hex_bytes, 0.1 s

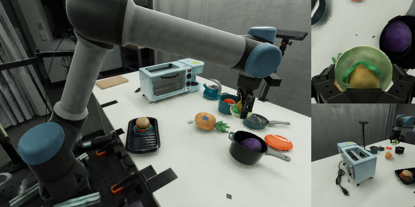R 329 350 523, 0 100 0, -26 0 -97, 79. Camera 512, -2 50 87, 100 5 0

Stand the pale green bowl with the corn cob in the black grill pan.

6DB8807EC801800929896
